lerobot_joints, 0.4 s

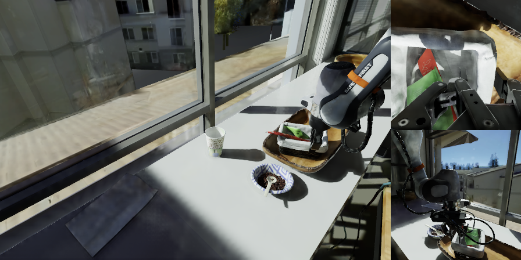R joints -8 8 -26 -151 -7 164 -41, 367 -258 88, 3 -13 -99, -24 96 -13, 38. Camera 317 548 661, 51 -65 -56, -81 -58 -6
{"j1.pos": -7.9, "j2.pos": 8.0, "j3.pos": -25.6, "j4.pos": -151.5, "j5.pos": -7.5, "j6.pos": 164.3, "j7.pos": -40.6, "grip.pos": 43}

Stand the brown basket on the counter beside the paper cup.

{"j1.pos": -8.2, "j2.pos": 9.3, "j3.pos": -24.5, "j4.pos": -151.3, "j5.pos": -5.0, "j6.pos": 165.6, "j7.pos": -42.0, "grip.pos": 1}
